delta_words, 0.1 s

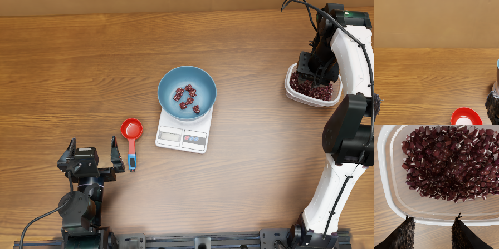R 331 801 409, 2 100 -4, 96 -3 -27, 29. L -232 727 212, -6 11 99, 100 1 6, 94. Camera 913, -1 94 33, 100 1 0

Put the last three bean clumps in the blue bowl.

R right 11 up 5 away 7 tipaway 1 cw 3 tipleft 1 open 1 L right 0 tipaway 0
